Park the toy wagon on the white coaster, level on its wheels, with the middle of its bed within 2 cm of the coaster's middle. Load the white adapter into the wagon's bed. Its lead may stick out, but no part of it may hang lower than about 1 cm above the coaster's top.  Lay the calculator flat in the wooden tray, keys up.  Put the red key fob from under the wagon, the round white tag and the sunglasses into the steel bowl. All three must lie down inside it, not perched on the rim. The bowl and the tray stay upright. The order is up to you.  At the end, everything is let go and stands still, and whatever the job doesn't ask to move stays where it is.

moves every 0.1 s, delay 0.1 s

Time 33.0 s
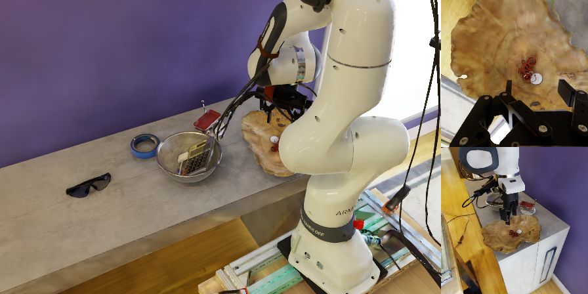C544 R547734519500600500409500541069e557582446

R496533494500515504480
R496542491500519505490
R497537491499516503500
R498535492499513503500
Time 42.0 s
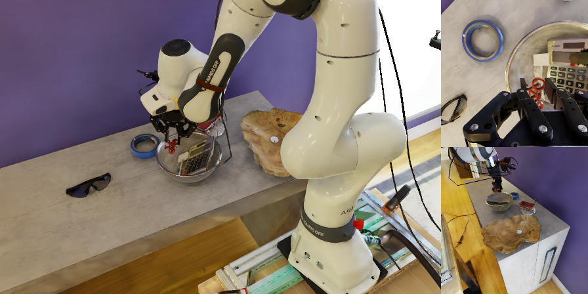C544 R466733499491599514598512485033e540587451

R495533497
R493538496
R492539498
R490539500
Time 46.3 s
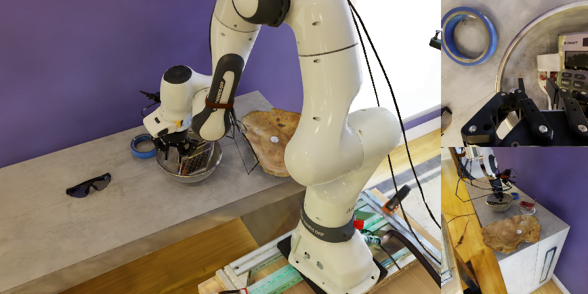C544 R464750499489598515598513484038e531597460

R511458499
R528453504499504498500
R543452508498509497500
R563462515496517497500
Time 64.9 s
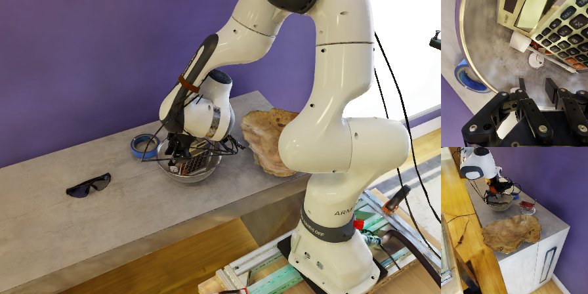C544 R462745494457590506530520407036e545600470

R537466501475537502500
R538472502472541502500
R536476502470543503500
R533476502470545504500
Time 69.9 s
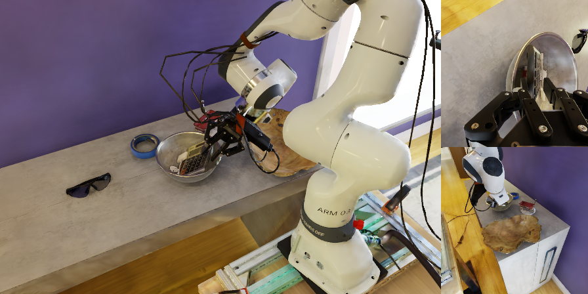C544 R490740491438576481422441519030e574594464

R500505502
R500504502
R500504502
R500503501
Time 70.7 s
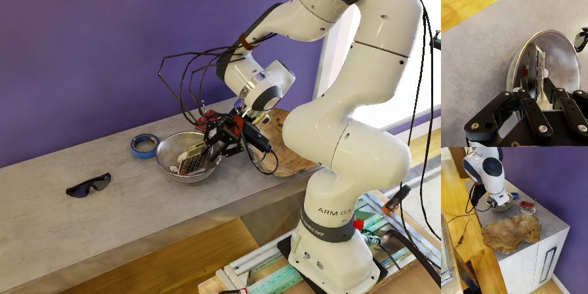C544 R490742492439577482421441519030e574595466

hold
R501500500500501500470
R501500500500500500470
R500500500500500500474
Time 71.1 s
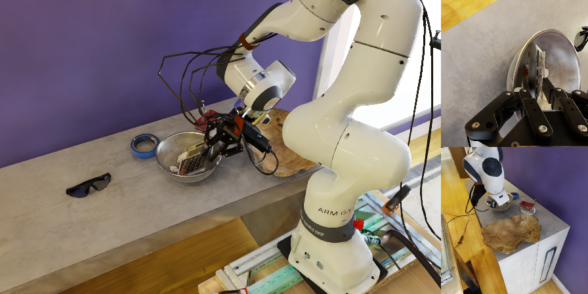C544 R490742492439577483421442519018e574595466

R499499499500500500483
R499499499500500500483
R499499499500500500483
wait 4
R500499499
hold
R504494498
R508490498
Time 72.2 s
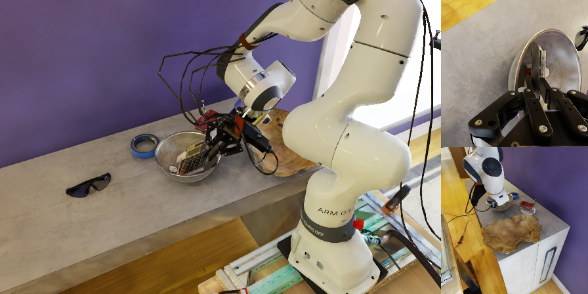C544 R490742492439577483421441519017e574595465

R514484497
R521478497
R520465497
R518454497
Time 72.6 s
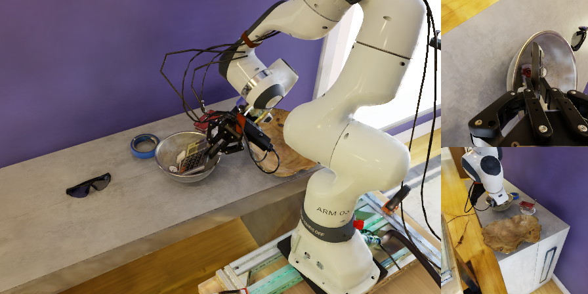C544 R492737492437576484423440520017e573591459

R522447499
R530447501500498495490
R548458506502494492490
R568470517506490488490
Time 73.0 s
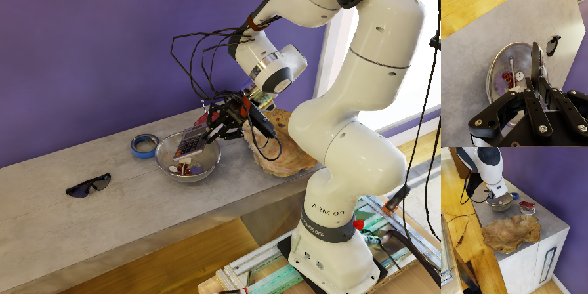C544 R491721490429567479429433522017e563581443

R587481529509486487490
R591484531507484490490
R589489530504483496490
R585493531502483501490
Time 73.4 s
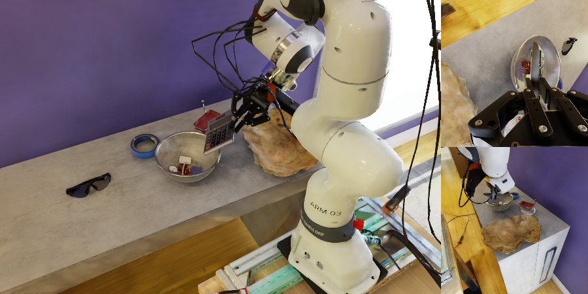C544 R516718499444580477418443504017e554578433

R579498530500483506490
R572503531499484509490
R560506528498487510490
R551508524498489509490
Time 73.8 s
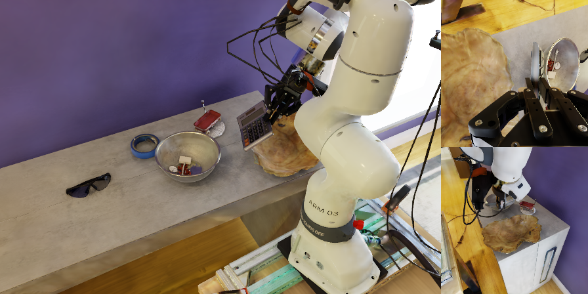C544 R537718506448580471418444491017e569580440

R537507517498491507490
R527504512498493504490
R516501506498495502490
R511499502498496500490
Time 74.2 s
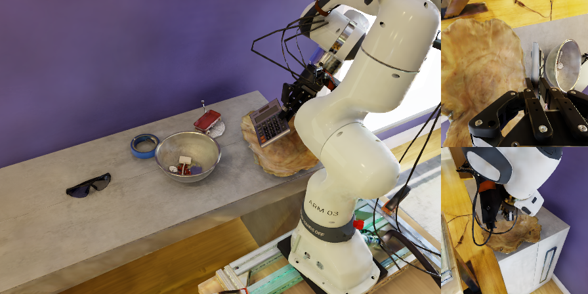C544 R547721511445577467423438486017e586586446

R509498499498496499490
R509498497498497499490
R510498496498497499490
R511498496498498499490
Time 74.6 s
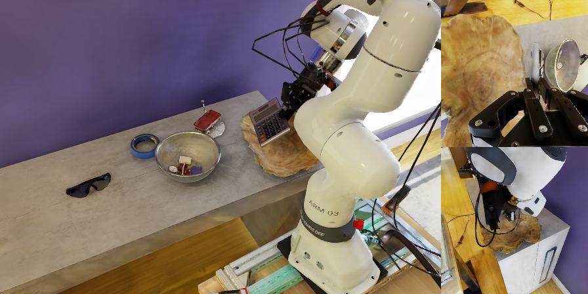C544 R547721512445576466423438484017e588587447

R510499497
R507499499
R503499499
hold
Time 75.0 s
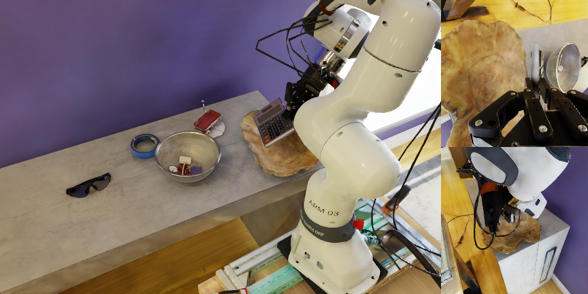C544 R550720511445576465423438485017e588587447

hold
hold
hold
hold
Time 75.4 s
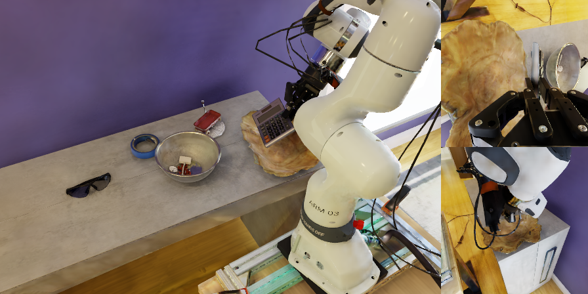C544 R550720511446576464423438484017e588587448

hold
R504506500
R507511501
R511522504
R513532507500500500490
R510539509
R506542511
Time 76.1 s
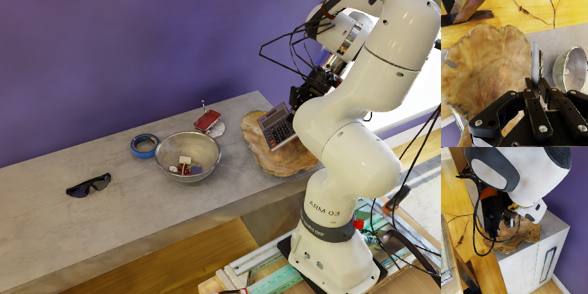C544 R555726511448577463422440483017e591590450

R500539510
R496535509
R495527508
R494521508
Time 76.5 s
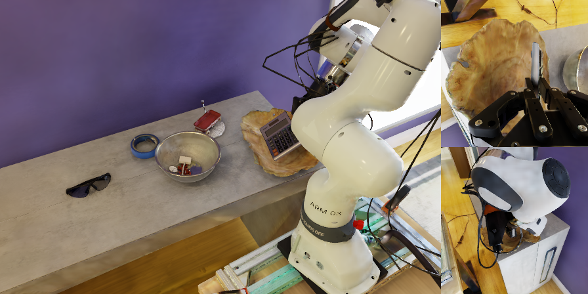C544 R556734511447576463423439483017e596595454

R495514507
R496510507
R496507506
R496507505
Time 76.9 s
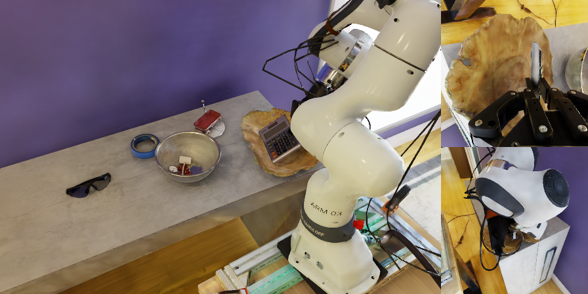C544 R556737512446576463423438483017e598597456

R496507505
R496507504
R496506503
R497505502
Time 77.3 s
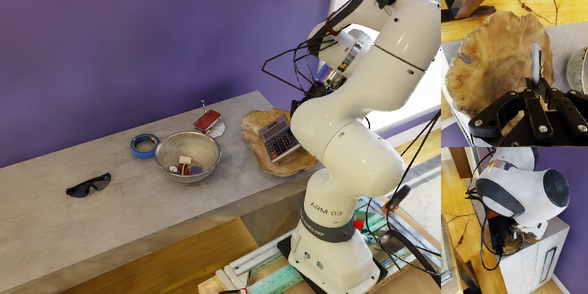C544 R555738513447576464423438484017e598598457

R499503501
hold
hold
hold
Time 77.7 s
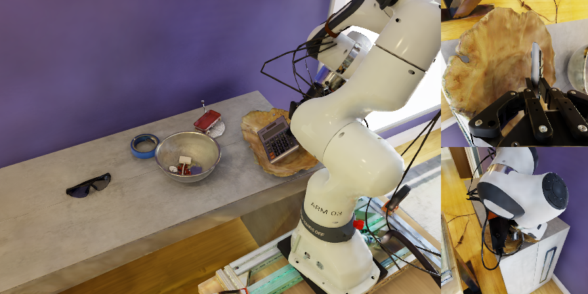C544 R555739513446576464423438484017e599599457

hold
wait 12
R494502498500499500538
R488506496500499500538
R490510497500499500538
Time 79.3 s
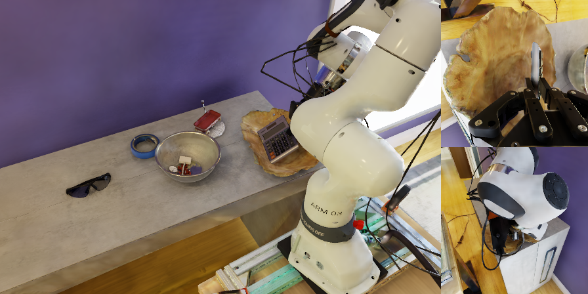C544 R555739513446576464423438484022e599599458

R493515498500500500528
R498518500500500500519
R501521501500501500510
R502520502
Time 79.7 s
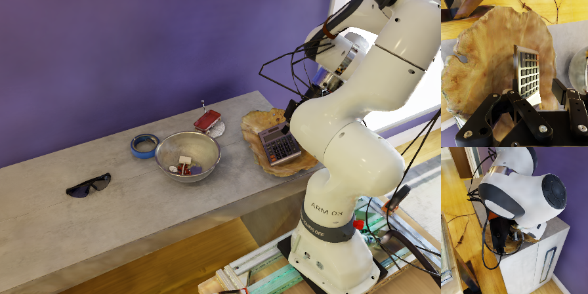C544 R554741512447577463423439484055e599600459

R502518504
R503515506
R504513507
R505509507
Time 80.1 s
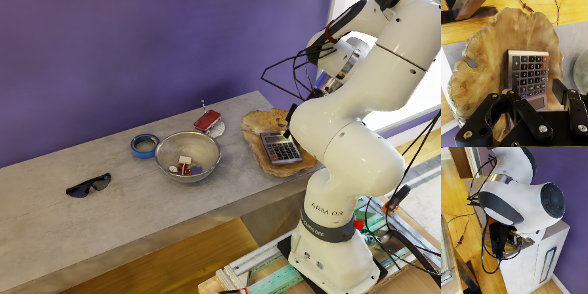C544 R556744512447576463423439485055e600601460

R505505507
R505490508
R505477508
R493470504507488504500
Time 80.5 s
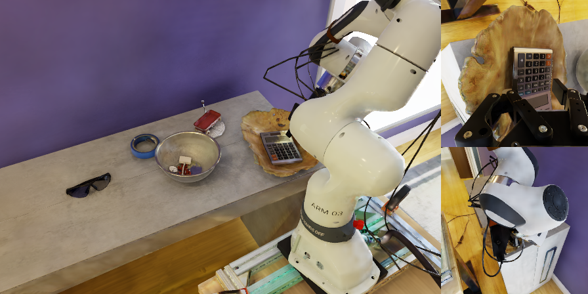C544 R558743514447577464422439485055e600601459

R481467499514478506500
R464472492521467507500
R454479484525461508500
R449487478528457508500
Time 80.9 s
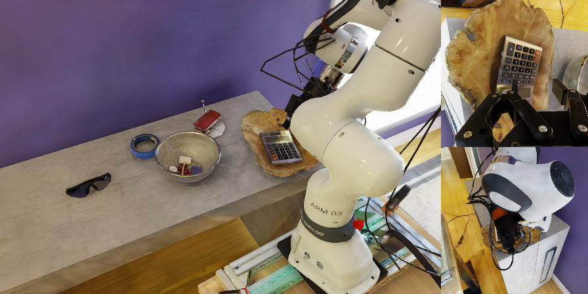C544 R552735516450579463432438461055e597597457

R450492477530456507500
R453494478530456507500
R455495479531456507500
R456496481531456507500
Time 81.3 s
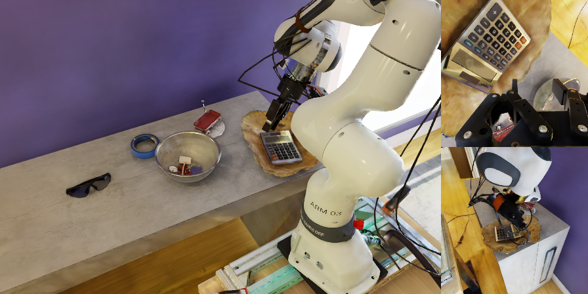C544 R534732510458584466463450422055e590592454

R457496483531456507500
R457497484529454506500
R456497486527453505500
R454498488525452504500
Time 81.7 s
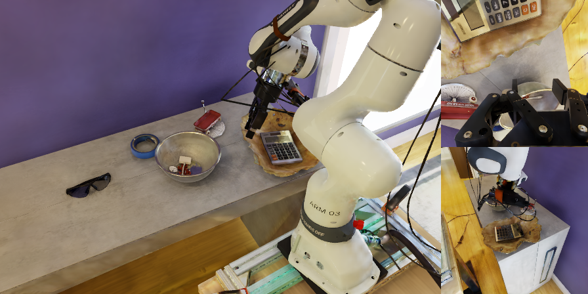C544 R519731505465590472506473404055e585588451

R451498490523451503500
R448499491522450502500
R446499492521449502500
R445499493521449502500
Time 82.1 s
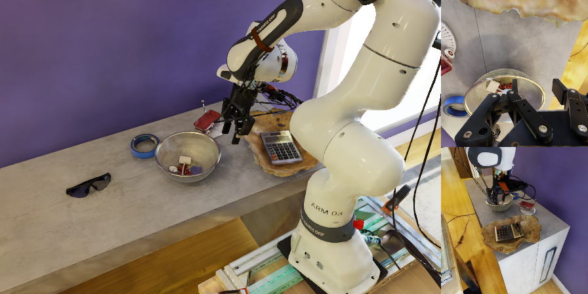C544 R505731499475594476553492415055e579588453

R445499496521450503500
R447498499520451503500
R448498500519453503500
R454497502517459503500
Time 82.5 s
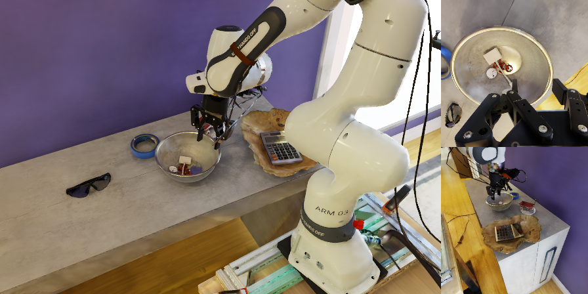C544 R488732493486598484590506457055e569588457

R459497503515465503500
R469497505511474503500
R477497507508481503500
R485497508506489503500
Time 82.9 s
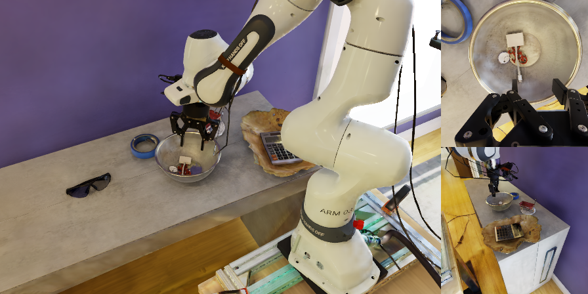C544 R479732492489599490598509485055e563589459

R490497509504494503500
R492497508503496503500
R492497507502497503500
R492497506502498503500
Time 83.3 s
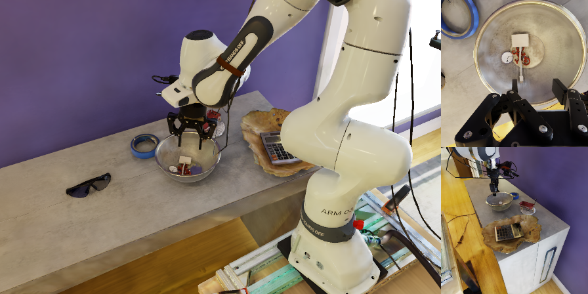C544 R478732492490599492599509491055e562589459

R492497505502498503500
R493497504502499503500
R495498503
R498499502
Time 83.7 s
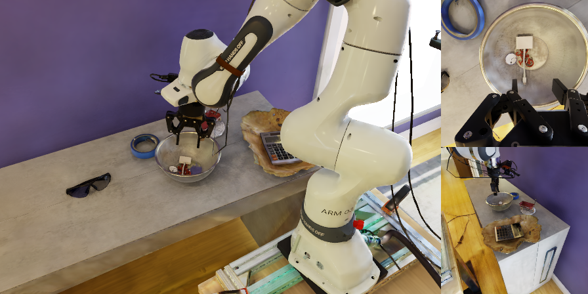C544 R476731493487599493599512493055e562589459

hold
hold
hold
hold
R499511497499500500471
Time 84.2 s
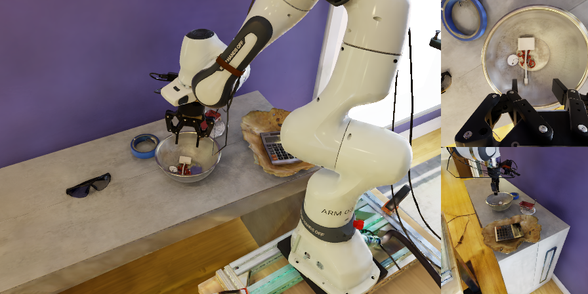C544 R476731494487599494599513493055e561589460

R497523494498500500471
R494536490496499500475
R490544487495500501485
R487544486493500502494
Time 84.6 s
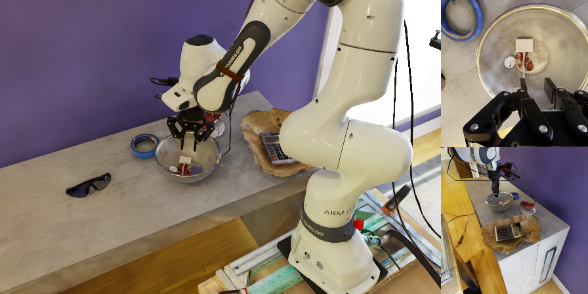C544 R477736494488599495599512495030e558591462

R487543486493501502500
R488539487493501502500
R489532489494502501500
R491526490495502501500
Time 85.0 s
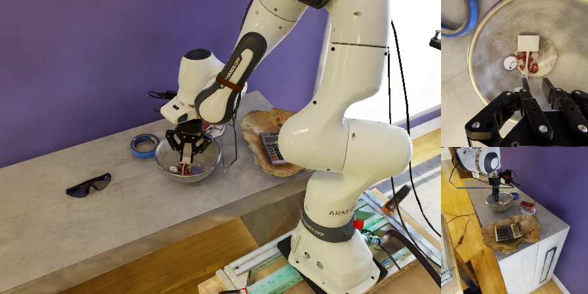C544 R475746492488599491599512496027e555597469

R492522492496502501500
R494520492497502501500
R495520491497502501500
R496517491497502500500
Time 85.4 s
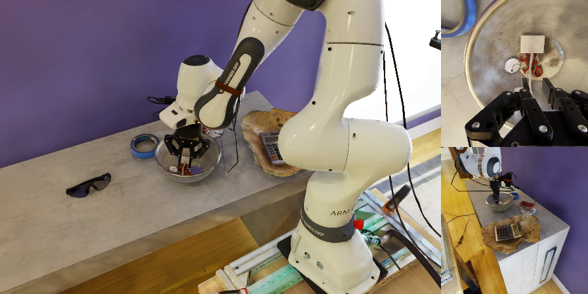C544 R473750491487599490599513496027e553600472

R496517490497502500500
R496518490497502500500
R496516490497502500500
R497518490496502500500
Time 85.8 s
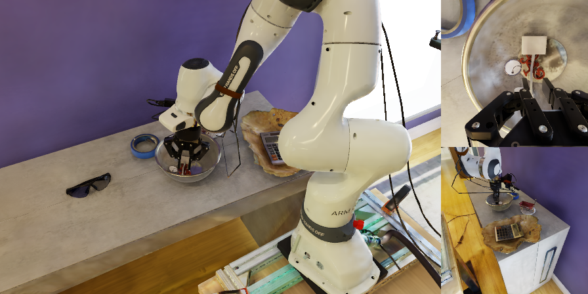C544 R473752491487599491599513496027e551602473

R497518490496502500500
R497517490496502500500
R497516490497502501500
R497514490497502501500
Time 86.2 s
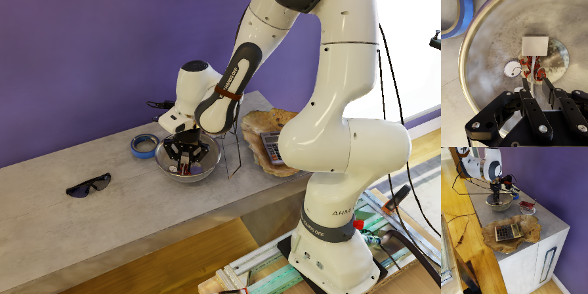C544 R472754491487599490599513496027e550603474

R498512490497502500500
R499511490496502500500
R499510490496502500500
R499510491497502500500
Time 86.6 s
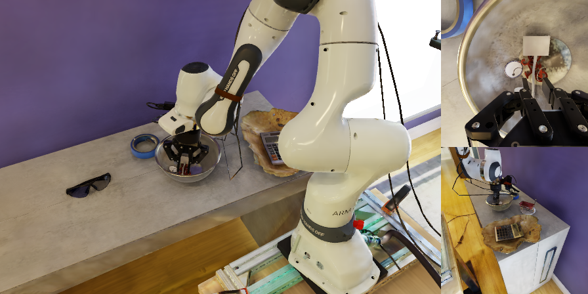C544 R472755490487599490599513495027e550604475

R499507494
R500504497
hold
R501499502
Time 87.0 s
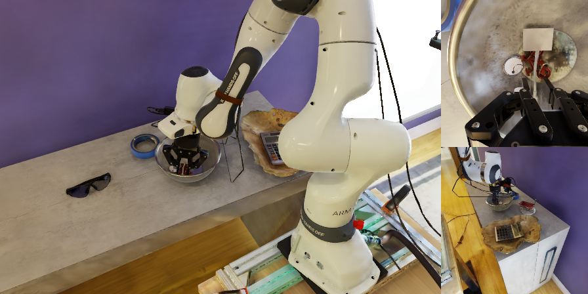C544 R472758488486598488599513493027e550606477

R502498502
R502498501
R503498500
R503498500
R503498500
R502498500
R502498500
R502498499
R502498499
R502498499
R502499499
R502499499
hold
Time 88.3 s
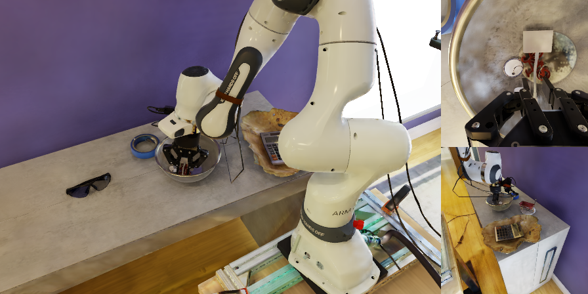C544 R472757489486598488599513493027e550606477

hold
hold
hold
R499500500500500500474
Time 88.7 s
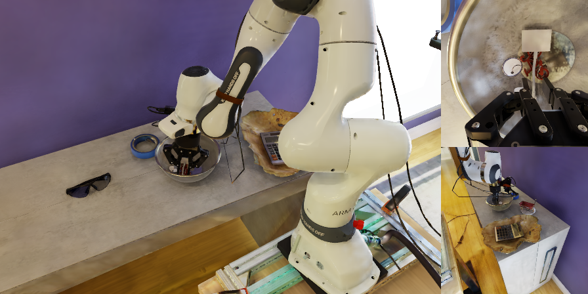C544 R472757489486598488599513493027e550606477

R499500500500500500474
R499500500500500500477
R499500500500500500487
hold
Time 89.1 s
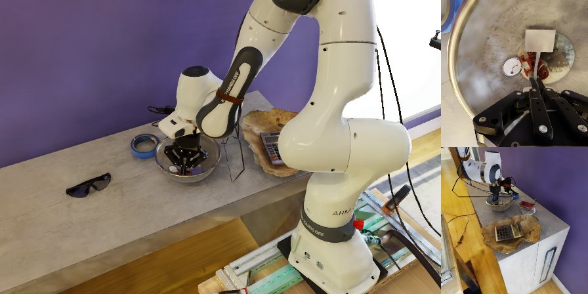C544 R472757489486598488599513493004e550606477

hold
R499493500
R499487500
R500468500
R501451500
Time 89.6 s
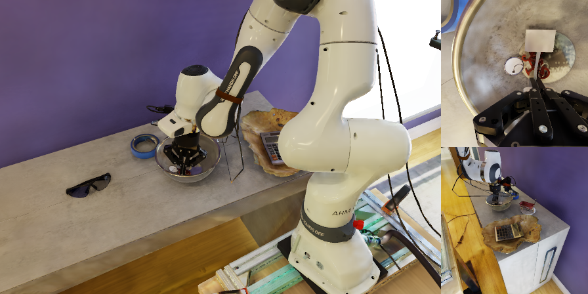C544 R471755489486598488599513493004e552603475

R505439507
R510434515
R517442532500508497497
R520451546500516495497
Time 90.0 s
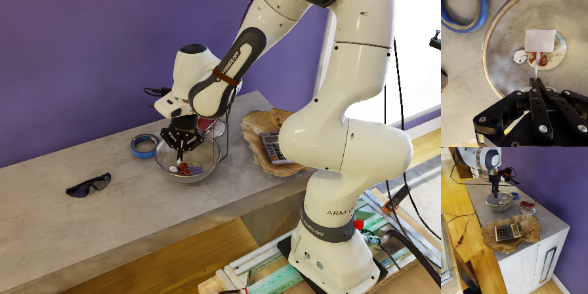C544 R472737492487598488599512491004e559596468

R521466564499523494497
R519475577499527495497
R515487583499529496497
R513499584499529497497
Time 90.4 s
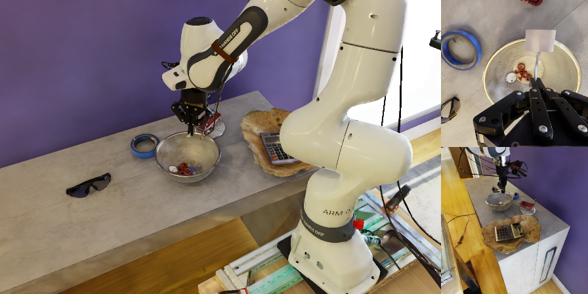C544 R480729509491599491596506471004e562592463

R508510572498525498497
R501518559497522499497
R495521542496516500497
R493520530496512500497
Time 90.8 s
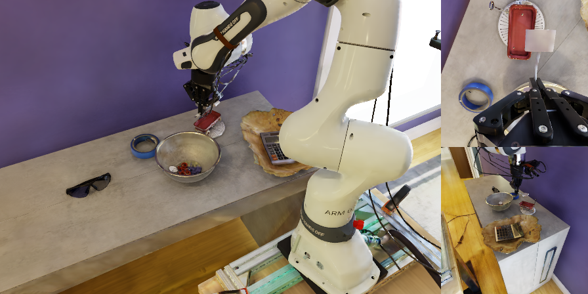C544 R486729529494600495586503449004e561595467

R493516519497507501497
R493512512498504501497
R494509508
R495508507
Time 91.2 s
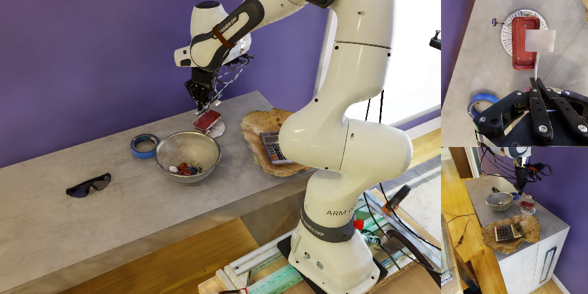C544 R485732534493600494582502443004e561599472

R495507506
R496508506
R496507505
R497506504
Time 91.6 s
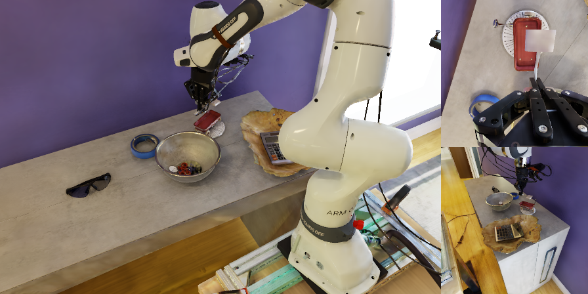C544 R485733535493600493581502442004e560600473

R498504502
hold
hold
R501498499
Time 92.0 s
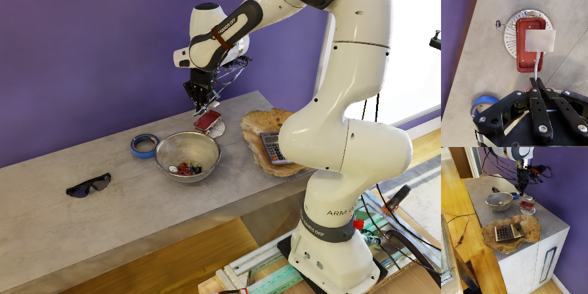C544 R484734535492599492581502442004e560602474

R501498499
R501498499
R501498499
R501498499
R502498499
R502498499
R502498499
R502498499
R502498499
R502498499
R501499499
R501500498
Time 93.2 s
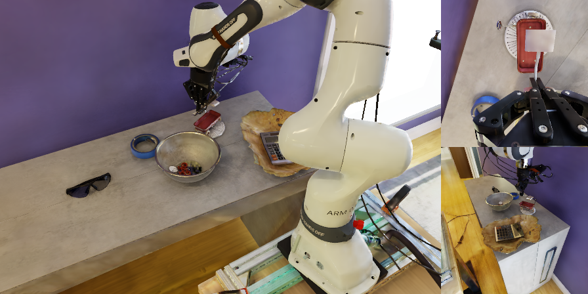C544 R484734536493599493581502442004e560601474

R501501498
R500501498
hold
hold
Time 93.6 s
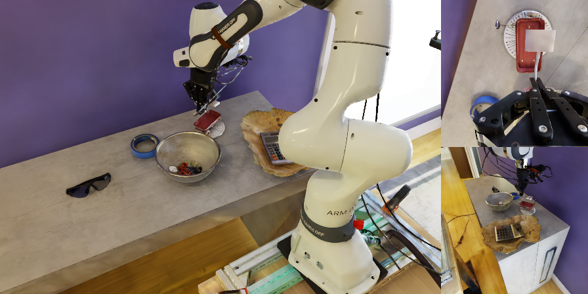C544 R484734535493599493581501442004e560601474

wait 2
R499503500
R499507500500498500497
R498513500500497500497
R498519501500496501497
R496524502500496501497
R495527503500497502497
